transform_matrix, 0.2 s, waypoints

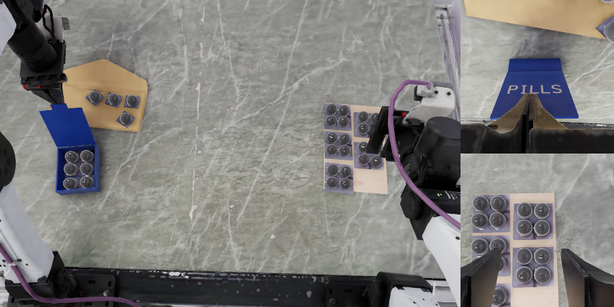R 323 -324 124, 86 -6 -51, -7 -100 0, 59. L 363 335 121, -3 -1 -100, 13 -99 1, 0. Camera 15 -10 833, 33 0 -94, 3 -100 1
right matrix: 0.510 -0.067 0.858 0.323 -0.037 -0.998 -0.056 -0.324 0.859 -0.003 -0.511 0.124; gripper: 0.059
left matrix: 0.991 0.129 -0.033 0.363 0.128 -0.992 -0.011 0.335 -0.035 0.007 -0.999 0.121; gripper: 0.000

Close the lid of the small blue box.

right matrix: 0.510 -0.067 0.858 0.324 -0.036 -0.998 -0.056 -0.324 0.860 -0.002 -0.511 0.124; gripper: 0.058
left matrix: 0.991 0.128 -0.021 0.323 0.128 -0.992 -0.004 0.328 -0.022 0.001 -1.000 0.136
